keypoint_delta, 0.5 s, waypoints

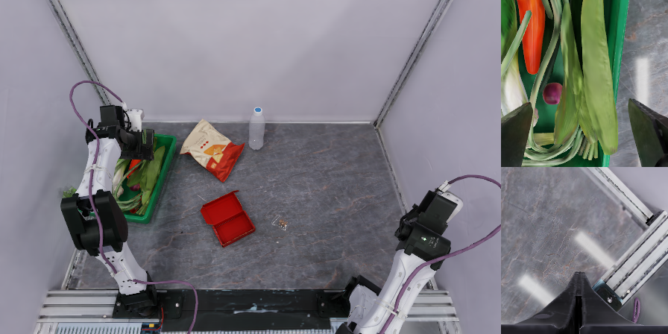R 440 745 294, 52 73 44, 70 -6 -71, 0. L -361 808 595, 4 83 56, 100 -1 -6, 85. Camera 981, 1 83 56, 100 -2 0

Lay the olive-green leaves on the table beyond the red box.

R499484502503476526504479527 L500500501505500498496500498
